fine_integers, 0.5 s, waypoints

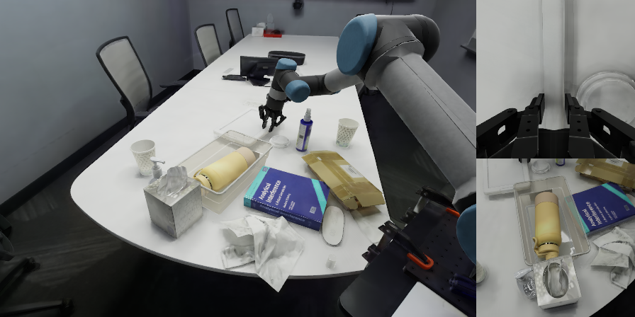R 854 -196 56, 18 5 -98, -94 -28 -19, 26. Camera 143 571 602, 63 -53 -57, -63 -78 2
85380,-19626,5579,-23895,17913,-1709,2571

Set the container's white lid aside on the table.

86777,-19139,3600,-23909,17906,-1683,0
